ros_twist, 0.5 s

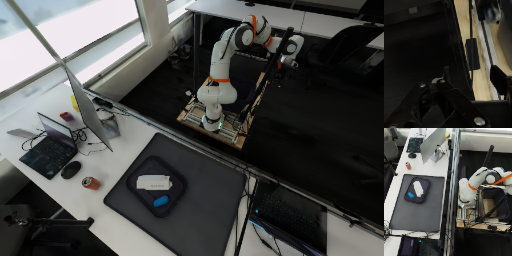R -394 329 262, 46 -1 -89, -19 -98 -9, 56. Camera 689 177 1027, -49 -26 -83, -46 89 0

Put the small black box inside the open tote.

twist: {linear: {x: 0.023, y: -0.032, z: -0.153}, angular: {x: -0.29, y: 0.17, z: 0.07}}
gripper: {position: 0.056}
